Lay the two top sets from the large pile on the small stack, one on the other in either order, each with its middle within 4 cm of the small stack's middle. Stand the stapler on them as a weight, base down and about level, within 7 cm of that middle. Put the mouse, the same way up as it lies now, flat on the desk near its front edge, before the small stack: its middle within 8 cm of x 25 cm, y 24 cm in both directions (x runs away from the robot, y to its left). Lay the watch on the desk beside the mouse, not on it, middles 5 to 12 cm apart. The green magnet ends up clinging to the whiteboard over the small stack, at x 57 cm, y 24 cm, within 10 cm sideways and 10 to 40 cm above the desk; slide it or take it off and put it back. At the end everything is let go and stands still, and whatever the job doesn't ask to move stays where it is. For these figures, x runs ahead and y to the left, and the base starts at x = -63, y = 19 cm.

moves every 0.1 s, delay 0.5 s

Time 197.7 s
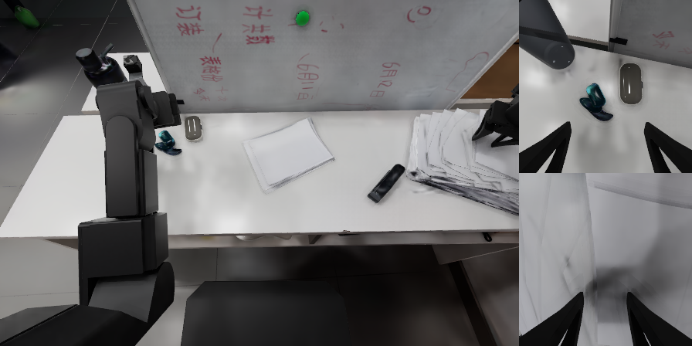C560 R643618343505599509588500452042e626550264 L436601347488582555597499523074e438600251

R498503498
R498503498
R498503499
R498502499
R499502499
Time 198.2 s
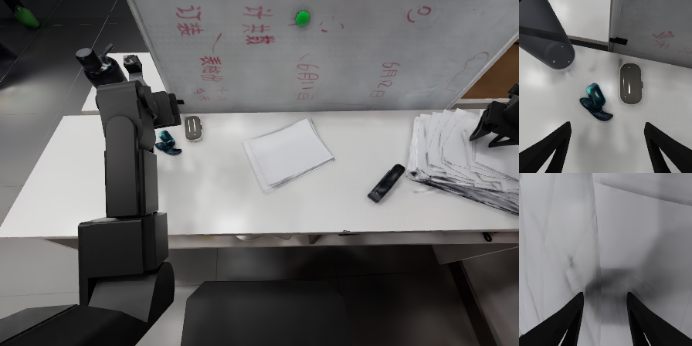C560 R642618343505600509588500452042e626550264 L436601347488582555597499523074e438600251

R499501500
hold
R499502500
R499503500
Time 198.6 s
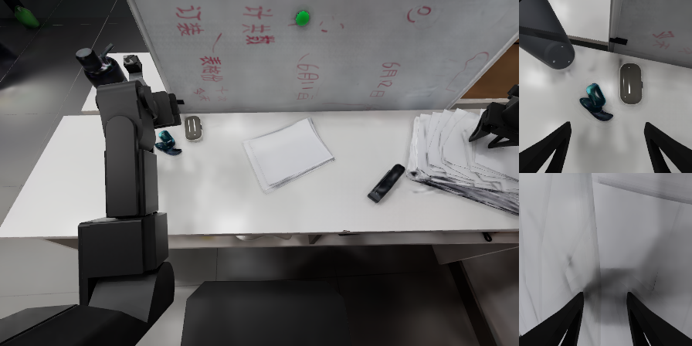C560 R642619343505600508588500453042e626550264 L436601347488582555597499523074e438600251

R499503500
R499503500
R499502500
R499502500
R499502500
R499502500
R499502500
R499502500
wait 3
R499502500
R499504500
R500504500
R500504500
R500504499
R500504499
R499503499
R500503499
R499503500
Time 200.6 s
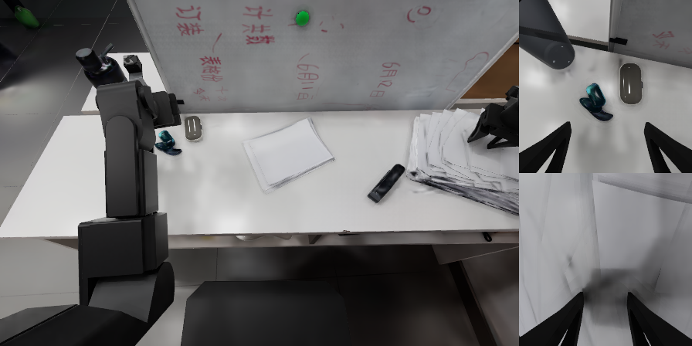C560 R642620343505600508588500453042e626551264 L436601347488582555597499523074e438600251

R499504499
R499504500
R499504500
R500503499
R500503499
R499503500
R499502500
R499501499
R499501500500500500460
R499501500500500500460
R498501500500499500471
R502501498499500500490
R502501498499500500492
R502501498500501500492
R502501498500501500492
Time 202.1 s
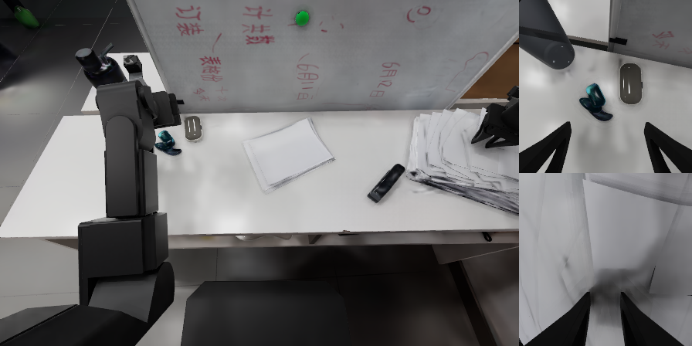C560 R642620343505600509588500453020e626551264 L436601347488582555597499523074e438600251

R502501498
R502501498
R502501498
R502501498
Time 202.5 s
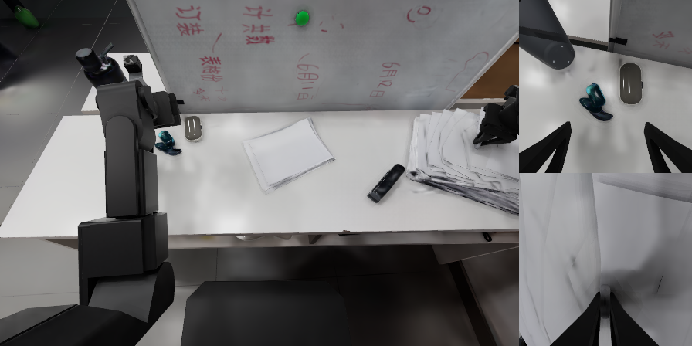C560 R641620343504600509588500453008e625551265 L436601347488582555597499523074e438600251

R502501498
R502501498
R502501498
R502501498
R502501498
R502501498
R502501498
R502501498
R502501498
R501495498
R500489498
R498475499
R498462500
R491453505503495498492
R483451509505492498492e514476493
R463455514507485498492e510478497
R453454518508480497492
R444455519509478498492
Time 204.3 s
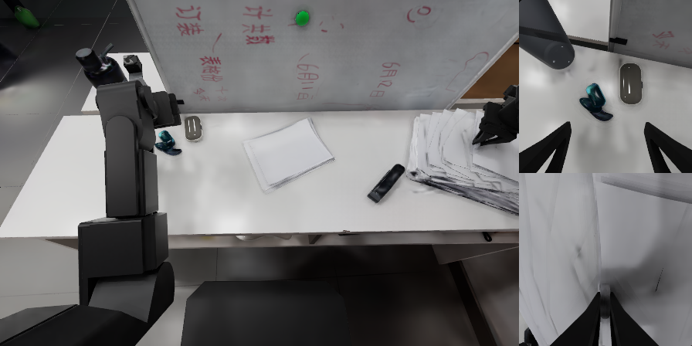C560 R639617342503600505588500452008e626550264 L436601347488582555597499523074e438600251

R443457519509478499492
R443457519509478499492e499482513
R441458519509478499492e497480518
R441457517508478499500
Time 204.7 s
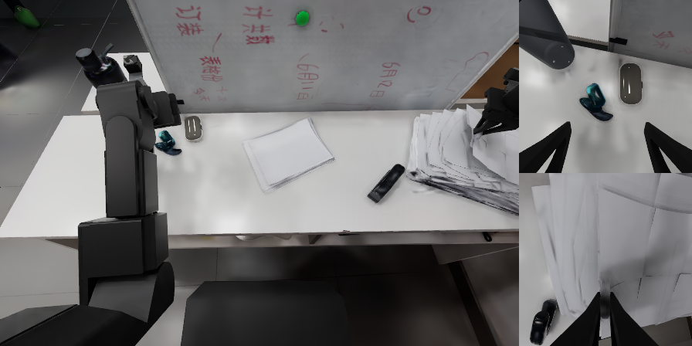C560 R628606342502600507593501463008e629545262 L436601347488582555597499523074e438600251

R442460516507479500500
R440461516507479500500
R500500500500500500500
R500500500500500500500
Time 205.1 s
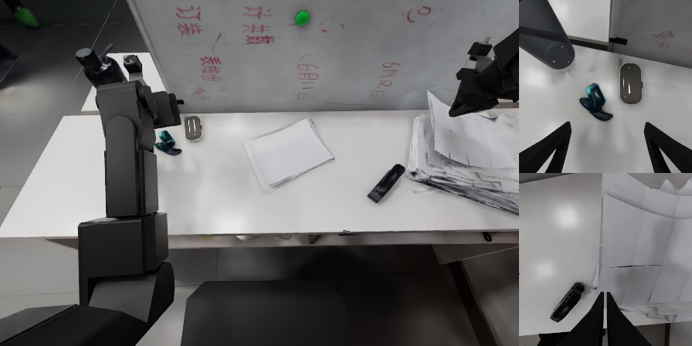C560 R606595347499599514600502491001e628542266 L436601347488582555597499523074e438600251

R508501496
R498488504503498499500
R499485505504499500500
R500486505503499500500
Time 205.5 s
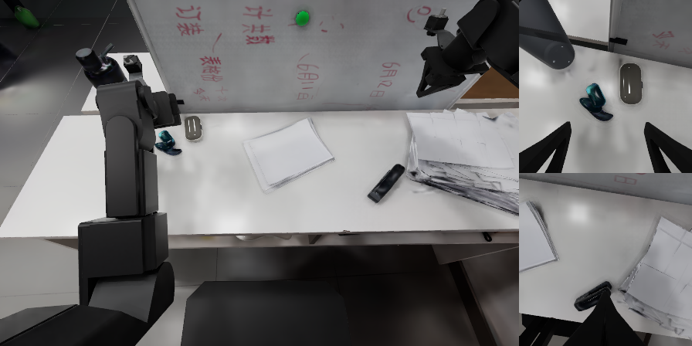C560 R584586352493598518598504517000e624540273 L436601347487582555597499523074e438600251

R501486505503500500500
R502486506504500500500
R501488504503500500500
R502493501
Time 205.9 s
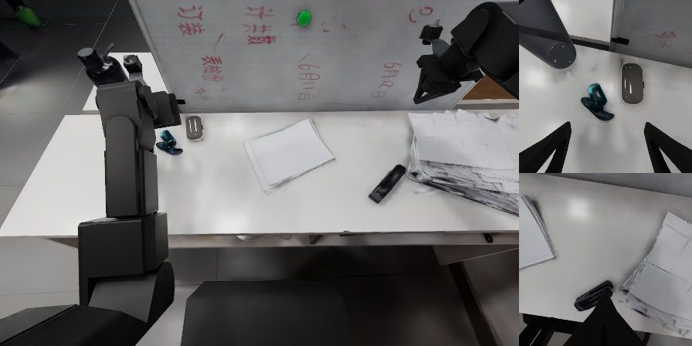C560 R586593348494599514599504515000e625545272 L438605347488582556598499522074e439603251

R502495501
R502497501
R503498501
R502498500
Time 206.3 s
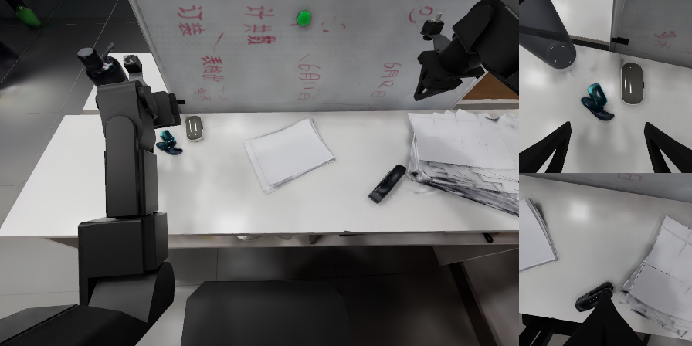C560 R586591349494599515599503516000e625544272 L438605347488582556598499522074e439603251

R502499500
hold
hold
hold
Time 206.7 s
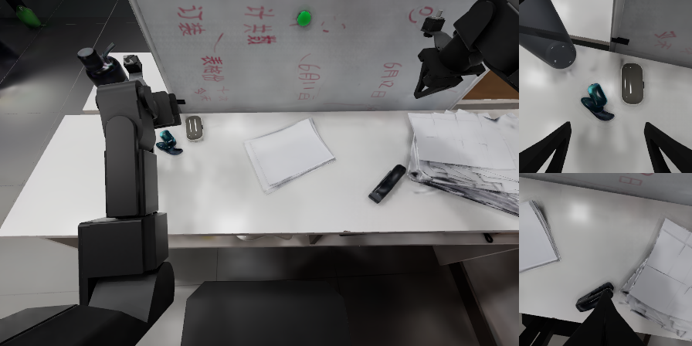C560 R585590350494598516599503517000e625544272 L438605347488582556598499522074e439603251

R503503500499502497531
R505505501498504495531
R508512502497508490527
R512520502494513486509e490487520
R510527502492515485507e483485528
R515526503492516481505
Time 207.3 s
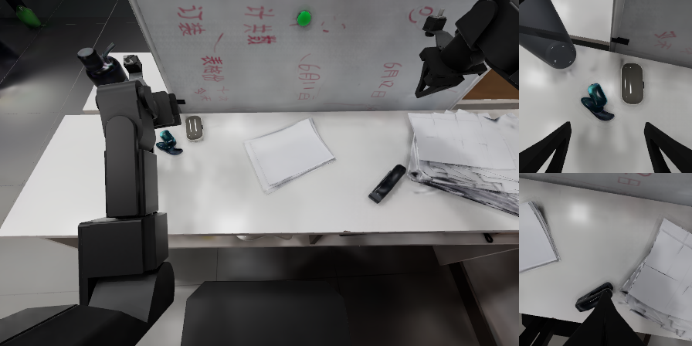C560 R586590350495599516599503516003e625543272 L438605347488582556598499522074e439603251

R517529503491516481507
R517530502491515481505
R518530502494511487500
R517533500496506493500
